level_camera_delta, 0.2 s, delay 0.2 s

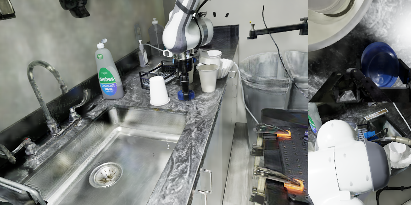R 79 414 815, 0 100 -1, -12 -1 -99, 57. Camera 428, -7 47 88, 99 15 0

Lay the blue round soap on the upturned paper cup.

R492411501500500500460
